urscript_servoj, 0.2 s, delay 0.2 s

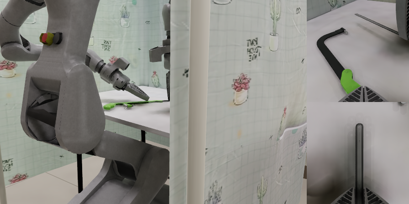R joints 37 -31 -125 -119 16 -23 57, 394 -53 50, -1 1 -100, 56 83 1, 10. L joints 84 51 4 -109 -21 14 -54, 433 109 24, 29 -80 -52, -94 -34 -1, 0. Camera -610 -703 288, 79 58 -21, 59 -80 -1
servoj([0.6446, -0.5418, -2.1815, -2.0757, 0.2716, -0.4032, 0.9932]) # right
rq_move(235) # right
servoj([1.4639, 0.8838, 0.0769, -1.8956, -0.3747, 0.2406, -0.9509]) # left
rq_move(255) # left

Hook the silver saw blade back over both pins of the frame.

servoj([0.5825, -0.3824, -2.1049, -1.9727, 0.3239, -0.4824, 1.0101]) # right
rq_move(248) # right
servoj([1.4635, 0.8855, 0.0783, -1.8953, -0.3755, 0.2472, -0.9522]) # left
